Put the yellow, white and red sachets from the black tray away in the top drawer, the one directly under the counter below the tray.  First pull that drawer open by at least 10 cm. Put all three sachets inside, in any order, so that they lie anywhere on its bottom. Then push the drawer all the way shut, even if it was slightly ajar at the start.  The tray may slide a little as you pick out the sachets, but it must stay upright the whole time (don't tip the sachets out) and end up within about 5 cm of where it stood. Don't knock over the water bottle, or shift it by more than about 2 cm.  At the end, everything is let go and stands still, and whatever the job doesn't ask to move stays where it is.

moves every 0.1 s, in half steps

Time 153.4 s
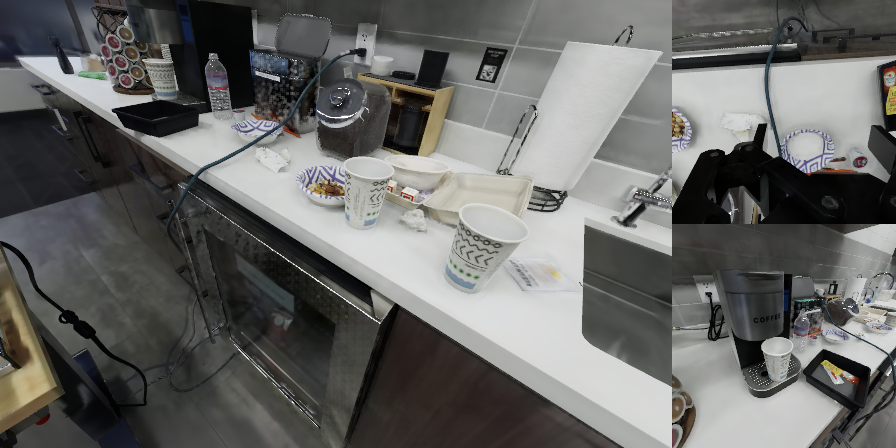C536 R414501408508599510427499568087e330430311

R478514506496490495460
R454526510495482491460
R432538516492472484460
R421544514490466480460
R427538506493468479466
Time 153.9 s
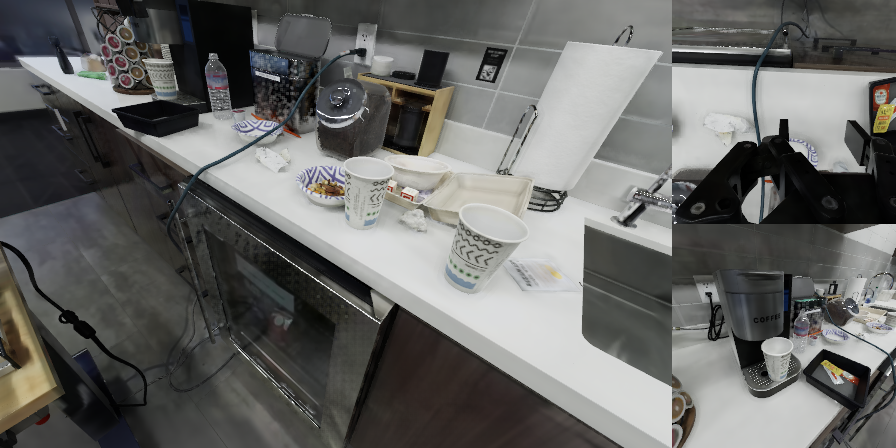C536 R404508412511599507419505558049e328431310

R428536502493468479476
R432538500493466477486
R440534499494468478500
R438540502493468477500
R438542505493466477500
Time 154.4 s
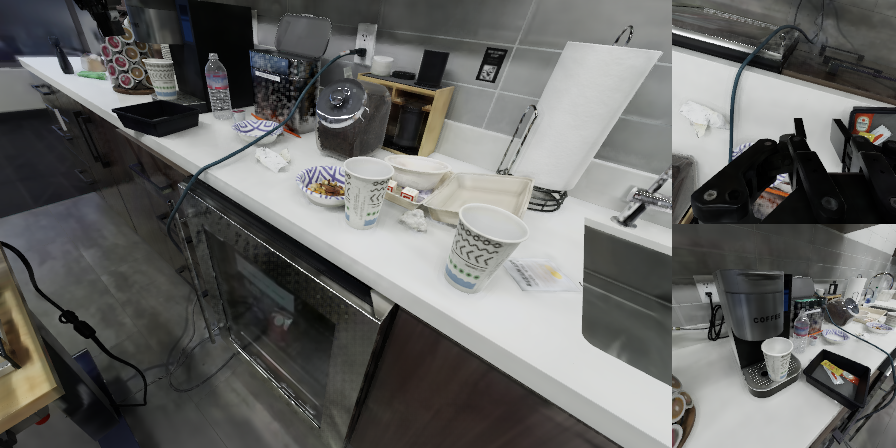C536 R390516415520598504410516541029e324432306

R446538504493468479500
R447544507493466479500
R448548508493466479500
R457542507493468479500
R454548510493468479500
